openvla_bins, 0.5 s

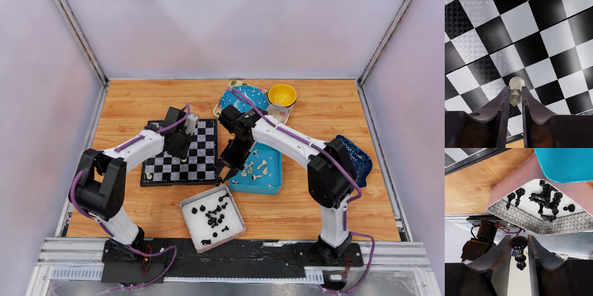R -2 90 909, -34 62 70, 84 53 -7, 18. L -142 21 1036, 18 8 98, 92 33 -20, 12. Camera 958, -2 -51 -86

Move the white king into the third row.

125 105 142 78 152 180 0 129 127 128 129 129 128 0
